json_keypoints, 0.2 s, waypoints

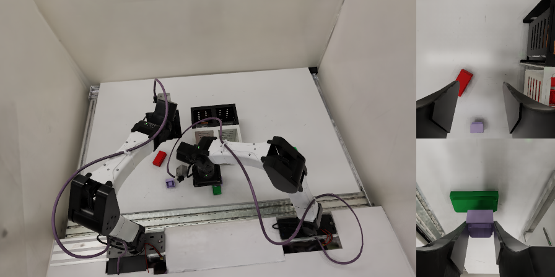R 196 0 47, 0 -1 -100, 100 0 0, 31. L 362 170 166, 70 3 -72, 4 -100 -1, 61. Camera -184 49 966, 53 -3 -85, -10 -100 -2
{"right": {"points": [196.2, 1.3, 166.9, 170.4, -0.3, 47.0, 221.4, -0.1, 46.8]}, "left": {"points": [278.4, 165.8, 252.1, 363.7, 129.2, 166.0, 360.5, 209.9, 166.5]}}

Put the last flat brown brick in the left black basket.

{"right": {"points": [191.9, 4.9, 163.9, 171.9, 4.3, 43.9, 212.0, 4.1, 43.9]}, "left": {"points": [278.5, 165.8, 252.3, 363.8, 128.7, 166.2, 360.7, 210.3, 166.7]}}
